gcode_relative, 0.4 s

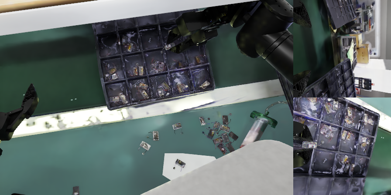R 573 -98 126, 17 50 -85, 92 22 32, 15. L 482 348 218, 93 -24 -27, -26 -97 -1, 92. Camera 151 50 861, 33 -5 -94, -16 -99 0

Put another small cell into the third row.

T1 G91 G1 X29.1 Y-45.3 Z-0.1 A0.7 B-0.5 C-3.4 S8.5
